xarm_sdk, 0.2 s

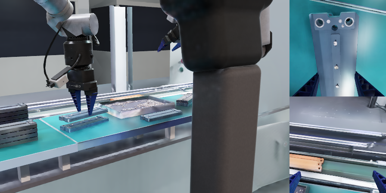R 436 -221 230, 81 12 -58, 15 -99 0, 103. L 271 289 49, -1 0 -100, 98 22 -1, 53. Camera -598 707 298, 77 -60 -21, -61 -79 0
right.set_servo_cartesian([436.3, -221.3, 230.0, 179.8, -54.8, 9.0])
right.set_gripper_position(850)
left.set_servo_cartesian([271.2, 289.4, 49.2, -179.5, 0.0, 102.6])
left.set_gripper_position(434)

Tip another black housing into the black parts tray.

left.set_servo_cartesian([273.6, 287.8, 54.1, -179.8, 0.3, 102.4])
left.set_gripper_position(331)
